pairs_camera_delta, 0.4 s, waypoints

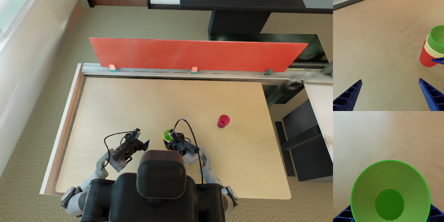R 15 176 1321, -55 -30 78, 76 -58 30, 76. L -154 165 1247, 43 -36 83, 84 49 -23, 94. Camera 1357, 1 -44 -90

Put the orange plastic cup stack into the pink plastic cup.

R: position x=+150 y=-63 z=-11 rotation rx=-0.2 ry=+11.1 rz=+21.7 grip=-6 | L: position x=+109 y=+54 z=-15 rotation rx=+0.2 ry=+8.5 rz=+17.7 grip=+1
